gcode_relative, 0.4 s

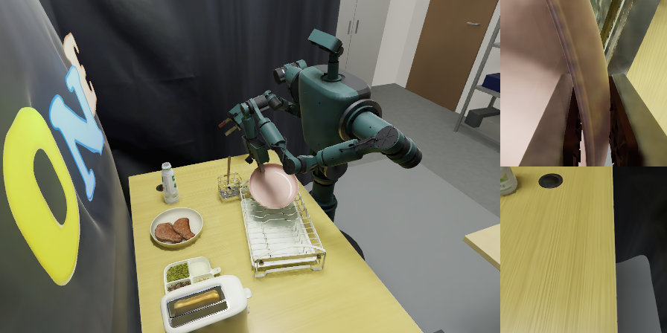R 338 -396 203, 86 6 -51, 6 -100 -2, 86. L 280 -28 181, -22 13 -97, 7 -99 -15, 9. Camera 713 1007 962, -28 -77 -56, -94 34 0

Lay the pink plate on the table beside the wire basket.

T1 G91 G1 X5.6 Y4.4 Z4.5 A2.1 B1.9 C-0.1 S86.0
T2 G91 G1 X7.4 Y7.4 Z36.9 A0.0 B-0.5 C-3.6 S0.0
